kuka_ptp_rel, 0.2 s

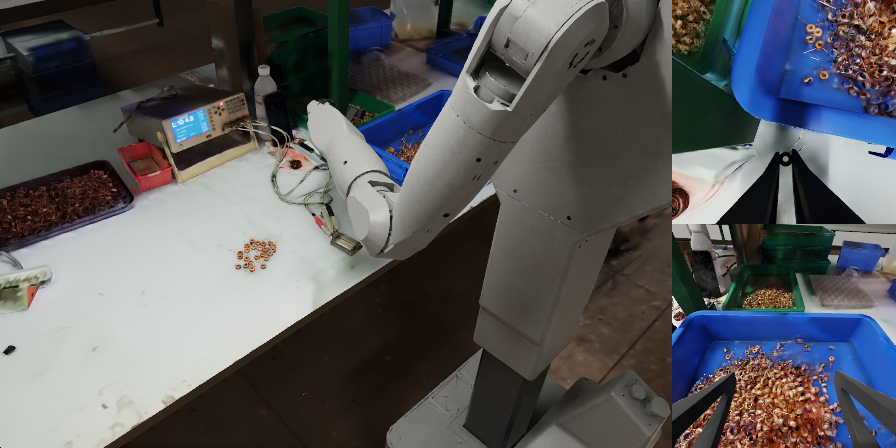R joints 31 -5 -3 125 -3 -27 0, 447 -260 175, 92 -2 -39, -1 -100 4, 89. L joints 19 12 -29 -78 -31 28 63, 604 -18 61, 18 -55 -81, -97 -22 -6, 11. Camera -349 883 858, 58 -53 -62, -67 -74 0

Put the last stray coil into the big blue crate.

L: PTP_REL {A1 1.25, A2 1.28, A3 -1.54, A4 -5.19, A5 -1.26, A6 4.74, A7 5.08}
L: GRIP(0.0)
